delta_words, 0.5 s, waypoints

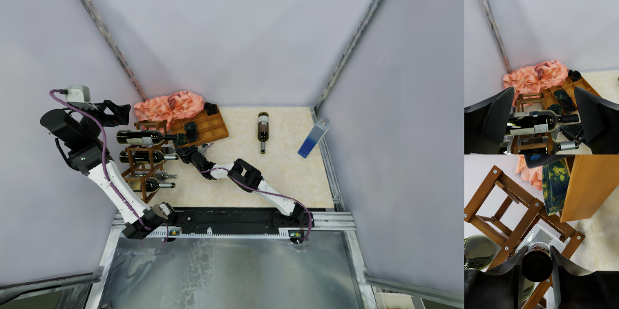R -324 885 508, -66 9 74, -3 99 -15, 28. L -426 467 454, 10 0 99, 99 -1 -10, 86. Camera 973, -2 88 47, 100 2 0

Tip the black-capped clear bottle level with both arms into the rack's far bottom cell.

R left 11 down 13 away 3 tipaway 1 cw 1 close 28 L tipaway 0 open 1
